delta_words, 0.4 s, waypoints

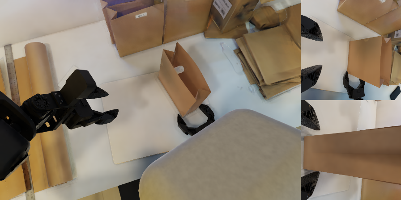R 156 885 210, -45 41 79, 87 1 49, 90. L -119 622 164, 50 80 33, 55 0 -83, 54. Camera 909, 0 96 27, 100 0 0

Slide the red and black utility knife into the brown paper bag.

R right 13 up 4 near 16 tipaway 0 close 1 L right 0 tipaway 0 open 1
